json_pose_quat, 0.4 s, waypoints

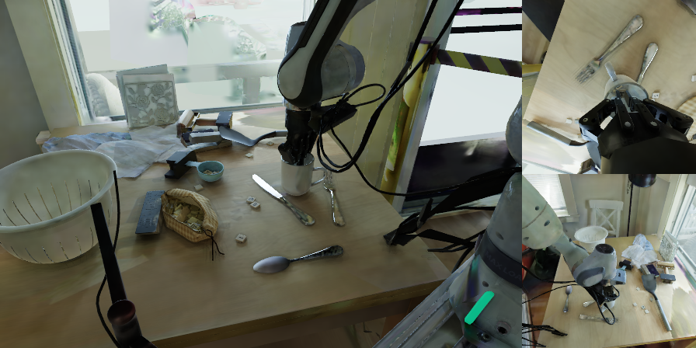R 496 -26 69, 0 0 -100, -17 99 0, 17. Camera -61 539 558, 65 -53 -54, -63 -78 0
{"arm": {"position": [0.496, -0.026, 0.069], "rotation": [0.001, -0.083, 0.997, 0.002], "gripper": 0.017}}

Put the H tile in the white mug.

{"arm": {"position": [0.492, -0.026, 0.071], "gripper": 0.000}}
